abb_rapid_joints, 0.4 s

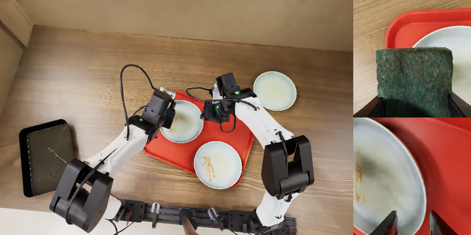R joints 21 117 82 -46 -21 21, 365 -44 65, 2 40 -92, 3 -92 -40, 27. L joints -22 92 50 -13 -4 -4, 367 112 97, 56 -16 -81, -28 -96 0, 45. Camera 74 51 924, 31 2 -95, 9 -100 1
T_ROB_R: MoveAbsJ [20.7,117.1,82.3,-45.9,-21.1,21.2], vmax, fine, tool0;
T_ROB_R: g_MoveTo 27.3;
T_ROB_L: MoveAbsJ [-22.3,92.2,50.2,-13.0,-4.1,-4.1], vmax, fine, tool0;
T_ROB_L: g_MoveTo 44.6;

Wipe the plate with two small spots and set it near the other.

T_ROB_R: MoveAbsJ [20.1,119.3,77.9,-41.6,-21.9,19.9], vmax, fine, tool0;
T_ROB_R: g_MoveTo 28.4;
T_ROB_L: MoveAbsJ [-28.1,98.5,48.1,-6.6,-9.2,-10.6], vmax, fine, tool0;
T_ROB_L: g_MoveTo 34.4;
